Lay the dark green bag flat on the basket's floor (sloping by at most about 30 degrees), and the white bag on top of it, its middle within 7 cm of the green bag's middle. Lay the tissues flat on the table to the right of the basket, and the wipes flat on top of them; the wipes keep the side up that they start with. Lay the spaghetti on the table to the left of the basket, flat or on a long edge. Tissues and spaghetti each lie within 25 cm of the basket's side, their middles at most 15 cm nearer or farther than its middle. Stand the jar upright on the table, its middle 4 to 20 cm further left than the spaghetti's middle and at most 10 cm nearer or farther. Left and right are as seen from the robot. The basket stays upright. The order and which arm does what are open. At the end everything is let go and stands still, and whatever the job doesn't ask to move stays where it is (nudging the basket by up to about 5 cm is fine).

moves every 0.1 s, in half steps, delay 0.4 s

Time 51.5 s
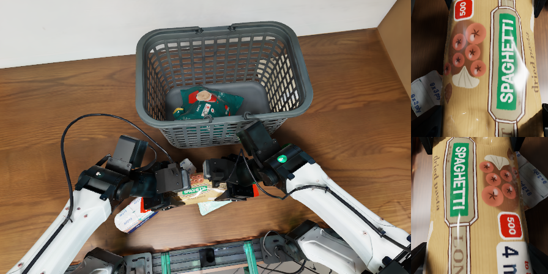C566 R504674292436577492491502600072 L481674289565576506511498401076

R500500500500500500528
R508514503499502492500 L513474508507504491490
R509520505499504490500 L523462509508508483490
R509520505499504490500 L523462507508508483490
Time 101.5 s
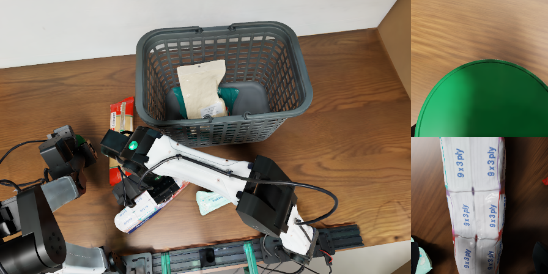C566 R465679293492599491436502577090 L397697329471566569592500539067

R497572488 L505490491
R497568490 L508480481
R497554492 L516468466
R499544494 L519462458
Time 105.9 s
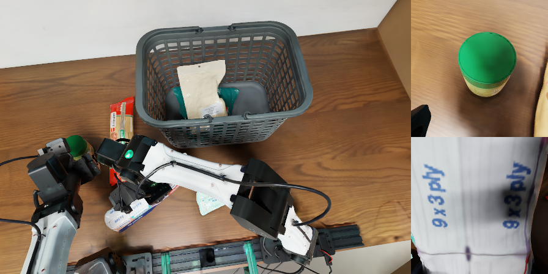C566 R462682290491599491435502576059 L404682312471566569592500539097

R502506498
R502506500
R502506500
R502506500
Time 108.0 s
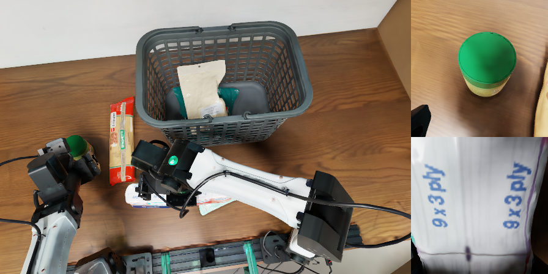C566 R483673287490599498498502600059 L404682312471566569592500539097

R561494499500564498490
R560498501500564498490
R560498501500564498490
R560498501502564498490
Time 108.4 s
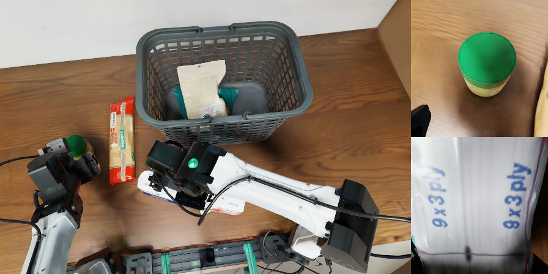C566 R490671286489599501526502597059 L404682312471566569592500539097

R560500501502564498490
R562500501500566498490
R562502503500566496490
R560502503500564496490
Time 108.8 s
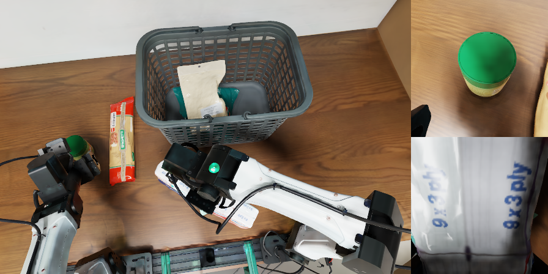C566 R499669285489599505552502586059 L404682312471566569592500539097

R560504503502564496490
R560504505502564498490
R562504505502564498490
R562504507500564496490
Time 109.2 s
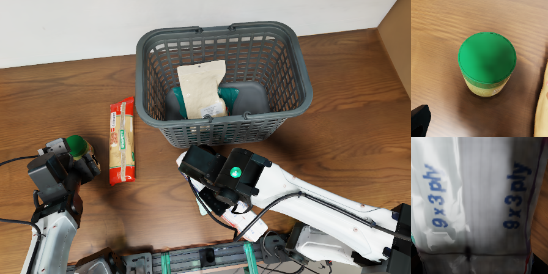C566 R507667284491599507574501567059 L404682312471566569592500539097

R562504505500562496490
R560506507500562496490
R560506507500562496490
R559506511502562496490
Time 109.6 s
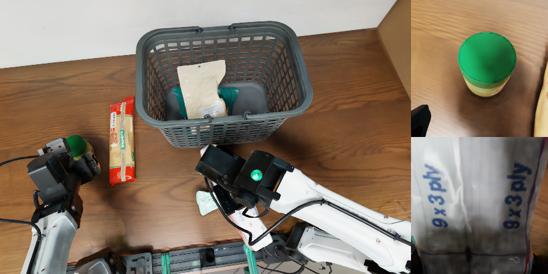C566 R516666284494599509590502544059 L404682312471566569592500539097

R559508511500562496490
R561506513500560496490
R561506515500560496490
R562506519500558496490
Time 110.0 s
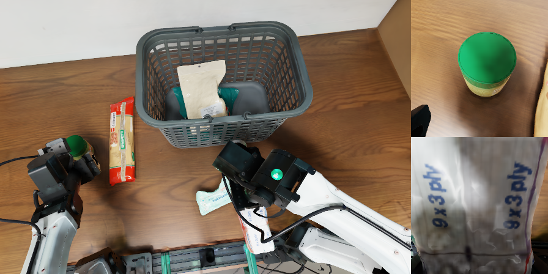C566 R524665284497599510599502516059 L404682312471566569592500539097

R564506523501558494490
R569506530501556494490
R572504536501554494490
R576504541501546494490
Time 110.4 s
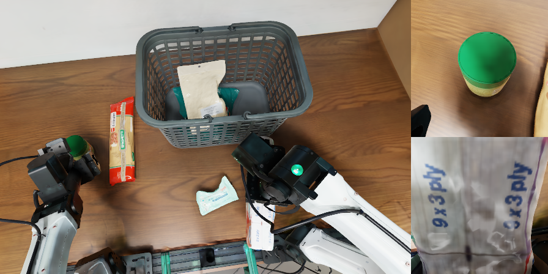C566 R533664286499599511599503486059 L404682312471566569592500539097

R578502545501538494490
R573500546501530494490
R570500554501518494490
R570496560502508496490
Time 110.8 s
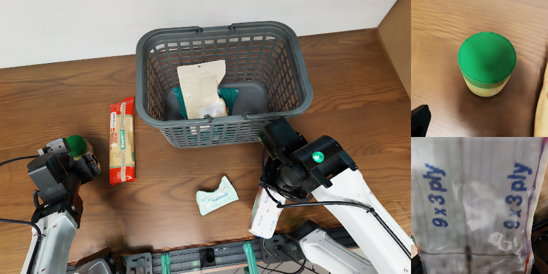C566 R543663292502599511590503456059 L404682312471566569592500539097

R570496560
R568498560502490496490
R566502560500482498490
R564502561500480498490
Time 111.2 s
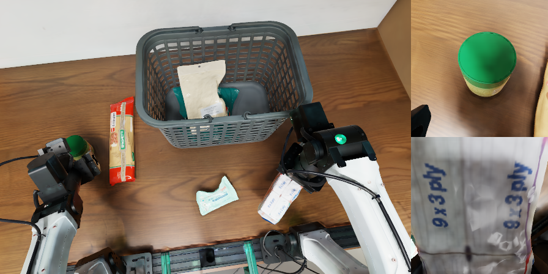C566 R556664298506599509579501438059 L404682312471566569592500539097

R561506563500474500490
R559508567500472500490
R557508569500470500490
R552512572500466502490
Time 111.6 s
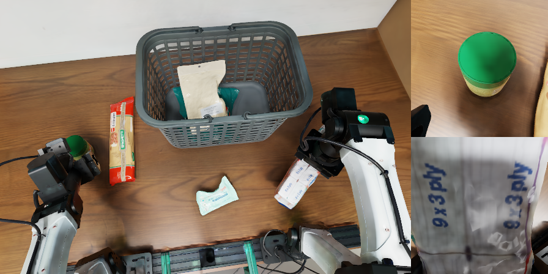C566 R567664307507599510578500438059 L404682312471566569592500539097

R548514578502464502490
R544516579502466502490
R537520581502464502490
R533524584502464500490
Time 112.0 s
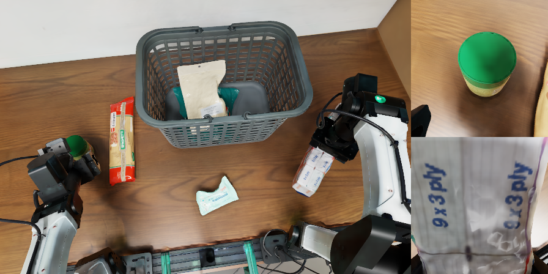C566 R578666316507599509584499446059 L404682312471566569592500539097

R531526584502464500490
R525530585502466502490
R523532587502466502490
R521534587504466502490
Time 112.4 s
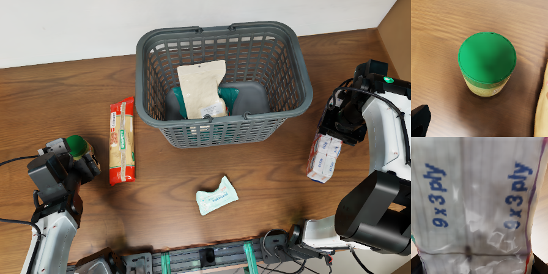C566 R585669328505599509592499461059 L404682312471566569592500539097

R517542582504468500490
R511548582504468500490
R508550577502470502490
R505556567502474502490
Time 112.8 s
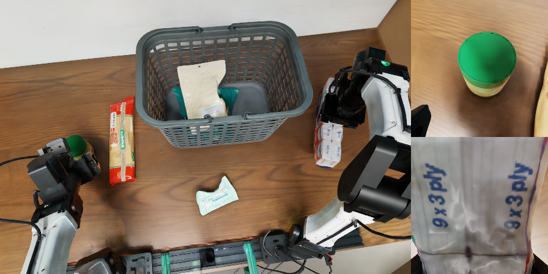C566 R589674340503600509597499477059 L404682312471566569592500539097

R500558556504476502490
R495550544502482502490
R493544529502488504490
R493540523504492502490
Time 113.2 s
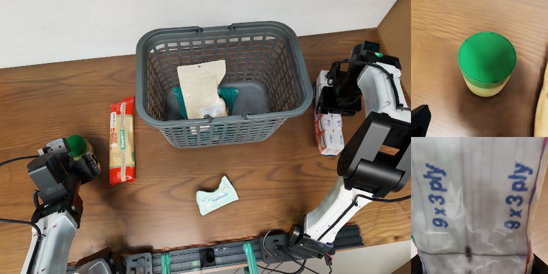C566 R593682351502600510600499491059 L404682312471566569592500539097

R492538515504494504490
R490540503498496504490
R487546492493498505490
R487548492493498505490
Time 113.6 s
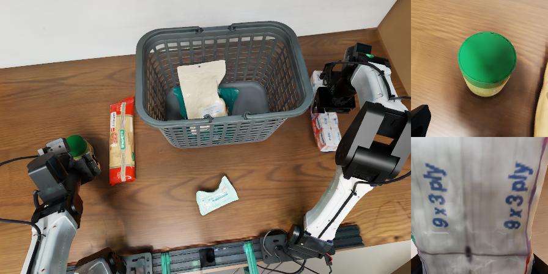C566 R593689357501599511600499499059 L404682312471566569592500539097

R487550492493498505490
R487546492493498505490
R487546492493498505490
R487546492493498505490
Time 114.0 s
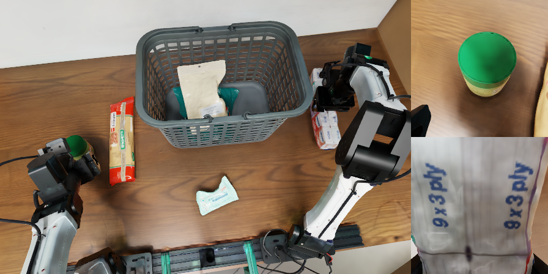C566 R594690359502599514600498500059 L404682312471566569592500539097

R487542492493498505490
R487538491493498505490
R487532492493498505490
R487530492493498505490
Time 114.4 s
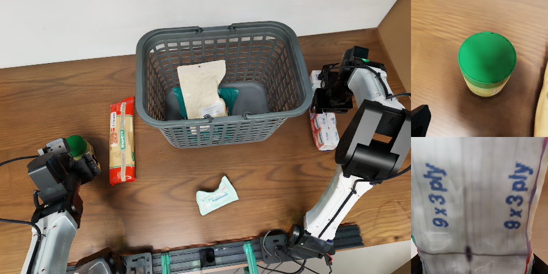C566 R594693359502599514600498500059 L404682312471566569592500539097

R487530494493498505490
R487530494495498506490
R489524495495500506490
R492514495
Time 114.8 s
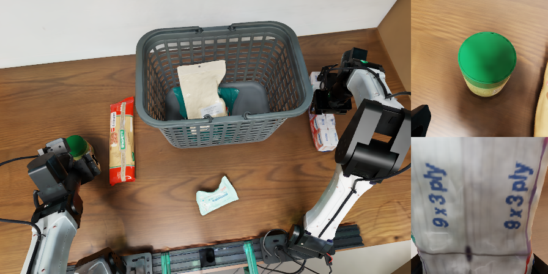C566 R594694359502599513600498500059 L404682312471566569592500539097

R498504498
R498502500
hold
hold
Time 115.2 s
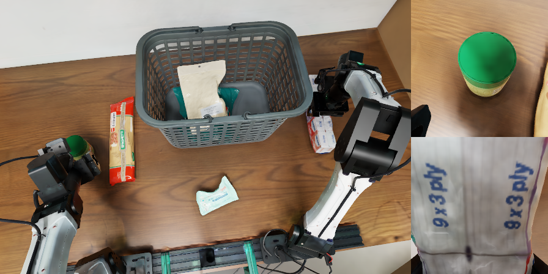C566 R592697358500599511600500501059 L404682312471566569592500539097

R500500498500500500532
R500500498500500500532
R500500498500500500525
hold
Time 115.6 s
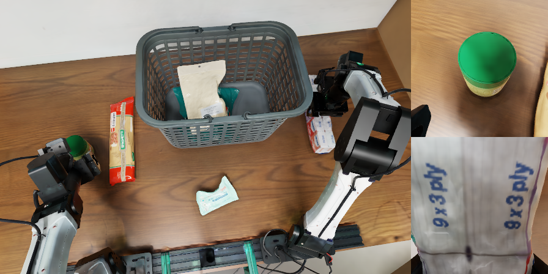C566 R592698358499599511600501501059 L404682312471566569592500539097

hold
hold
R501476492
R502452482
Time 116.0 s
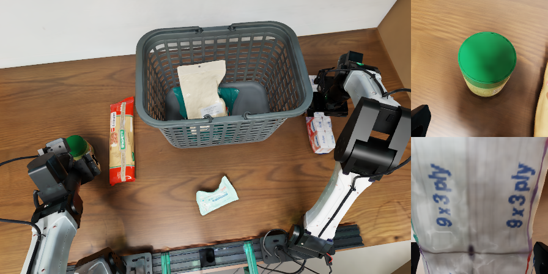C566 R592698358499599511600501501089 L404682312471566569592500539097

R503424474
R505396476506500497500
R505384472511496495500
R508382467513494495500
R507404453512486497500
R505428438508478497500
R498452427504474498500
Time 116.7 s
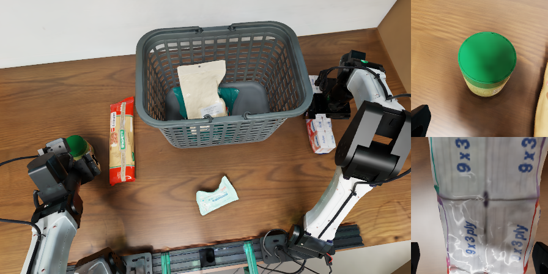C566 R590691352497600506600502501089 L404682312471566569592500539097

R491474419500470500500
R487486416500466502500
R485488418502466502500
R483492422502464500500
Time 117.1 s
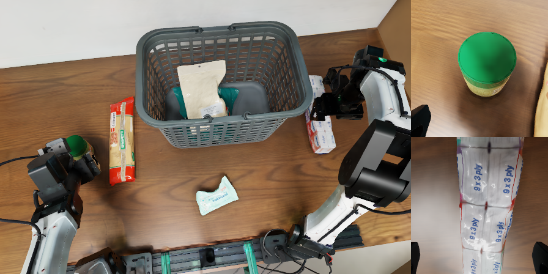C566 R590679343498600509600502507089 L404682312471566569592500539097

R480496423504462500500
R476502425504460500500
R474506429504458500500
R465506434506456501500
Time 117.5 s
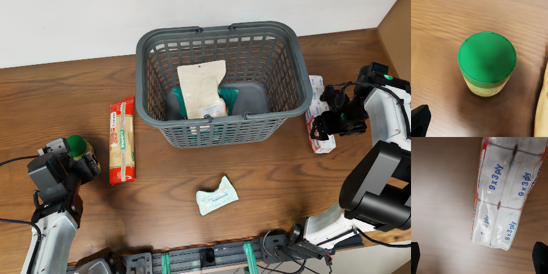C566 R587678329495600506598504521089 L404682312471566569592500539097

R460506439508454503500
R450506446508452503500
R443506451510450503500
R434504456510448503500
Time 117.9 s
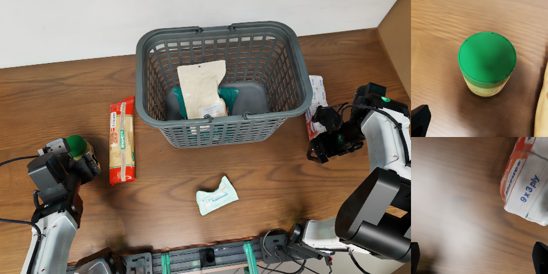C566 R582680316492600503592506539089 L404682312471566569592500539097

R432502460510448503500
R430502464510446503495
R428502464509446505495
R427502468507448507500
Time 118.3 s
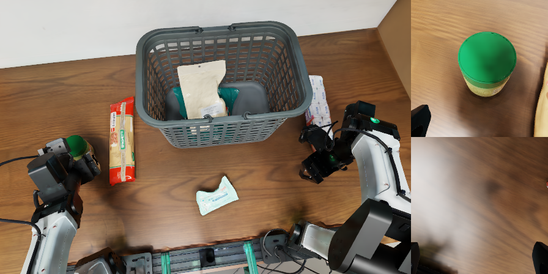C566 R574683306489599503580507559089 L404682312471566569592500539097

R427500468507450507500
R427500470507450509500
R427500472507452509500
R426500474505452511500
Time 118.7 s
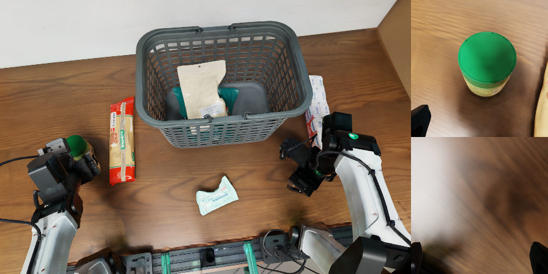C566 R562684300487599504560505580085 L404682312471566569592500539097

R426500476505452511500
R428498482505452511500
R427498484505452511500
R425498488503454510500
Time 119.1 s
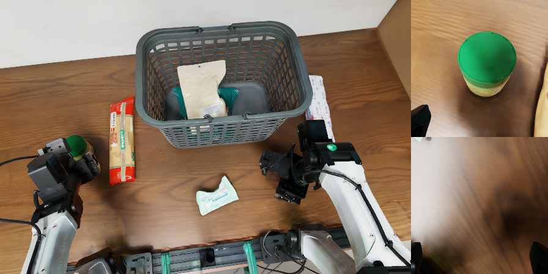C566 R550684295482598502535504593085 L404682312471566569592500539097

R423500489499454510500
R420498493499454512500
R421492503501456512500
R436484511505468513500
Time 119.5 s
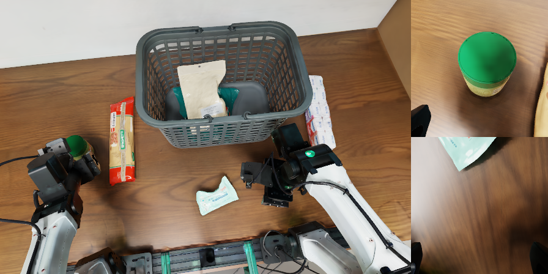C566 R538685292478597499508503600085 L404682312471566569592500539097

R442482514505472513500
R448482512505474511500
R448484512505474511500
R455484511505478511500
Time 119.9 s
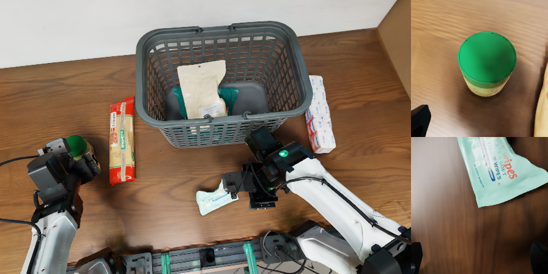C566 R527688290476597490484506599085 L404682312471566569592500539097

R462484512503484508500
R464482514503486508500
R466482514505488509500
R466484512505488509500
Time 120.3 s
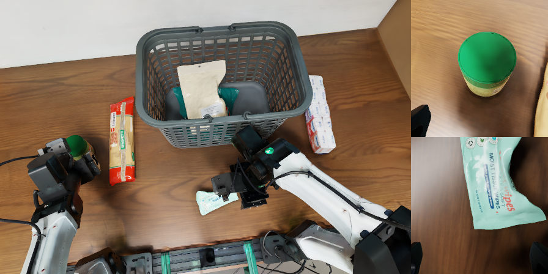C566 R521688289475596487471506596085 L404682312471566569592500539097

R466484512505488509500
R466484512503486508500
R472484513503490508500
R478484514505492509500
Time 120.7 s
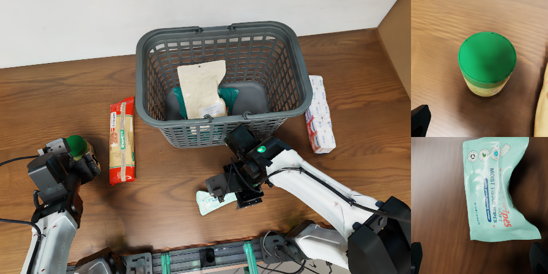C566 R517688289474595485465506594085 L404682312471566569592500539097

R483482512505496507500
R485482512505496507500
R485482512503496506500
R485484512503496506500
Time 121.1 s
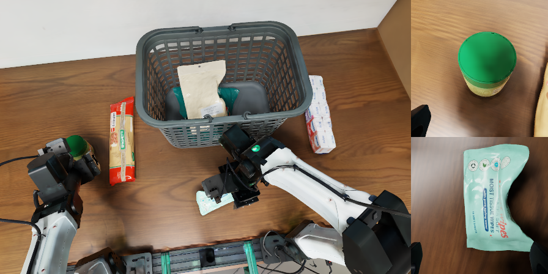C566 R515688289474595483461506592085 L404682312471566569592500539097

R489486511
R496494504
hold
hold
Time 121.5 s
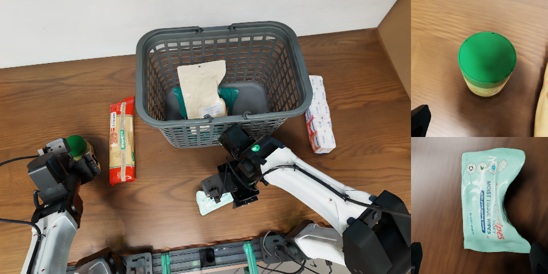C566 R514687290473595484460504591085 L404682312471566569592500539097

hold
R494514501
R490528499
R487546494500500498500
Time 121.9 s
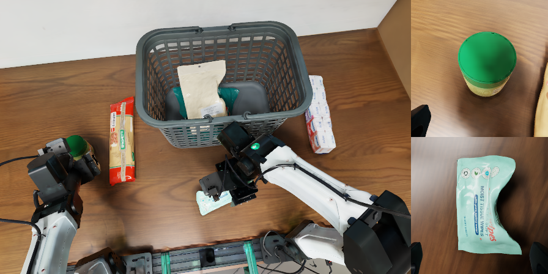C566 R512686291471594485458502591085 L404682312471566569592500539097

R490562485498500496500
R497574475493502493500
R501576470491502491500
R503570470493504491500
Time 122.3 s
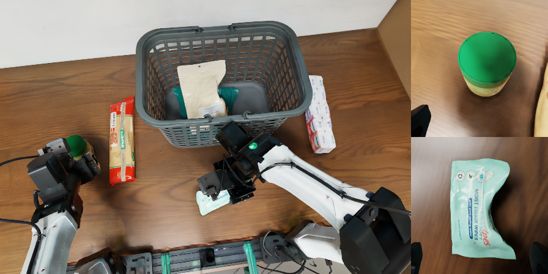C566 R510688293469594486457499590085 L404682312471566569592500539097

R505564472493506491500
R509556475493506491500
R511550477493506491500
R515536477495506491500
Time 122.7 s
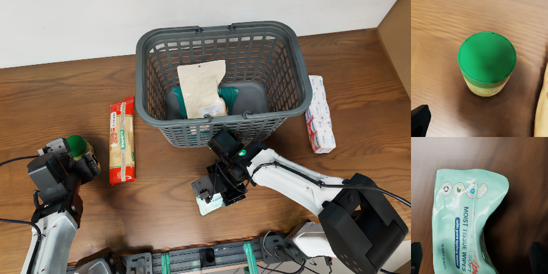C566 R506697292468594486455498589085 L404682312471566569592500539097

R518526480495506491500
R520518482495506491500
R520518486497506492500
R520518486497504492500
